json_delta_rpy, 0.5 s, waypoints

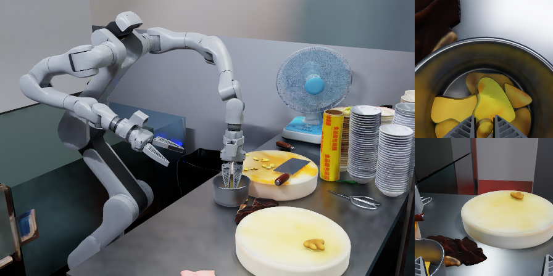R 335 -255 238, 93 1 -38, 0 -100 -3, 119. L 506 -74 52, 3 -20 -98, -98 -18 0, 17. Camera 992 -1659 875, -33 88 -34, 94 35 0

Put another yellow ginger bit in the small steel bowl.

{"left": {"position": {"x": -1.1, "y": -1.5, "z": -5.3}, "rotation": {"roll": 0.0, "pitch": 0.0, "yaw": -0.4}, "grip": 0.24}}
